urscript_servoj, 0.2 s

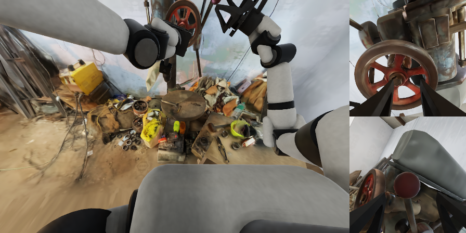R joints -26 26 10 -124 38 12 -41, 563 -98 785, 42 80 42, 67 -59 45, 64. L joints -132 49 -112 -117 -76 17 -42, 527 64 705, 100 -10 2, 9 95 30, 34. Torso joints 440. Base. Camera 64 61 756, 69 1 -72, 1 -100 0
servoj([-0.4465, 0.4464, 0.1757, -2.1633, 0.6651, 0.2143, -0.7095]) # right
rq_move(73) # right
servoj([-2.2998, 0.8513, -1.9568, -2.0375, -1.3317, 0.2889, -0.7397]) # left
rq_move(160) # left
set_torso([0.440])
set_base([0.000, 0.000, 0.0000])

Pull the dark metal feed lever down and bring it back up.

servoj([-0.4270, 0.4571, 0.2013, -2.1807, 0.6812, 0.2138, -0.7221]) # right
rq_move(68) # right
rq_move(158) # left
set_base([0.000, 0.000, 0.0001])
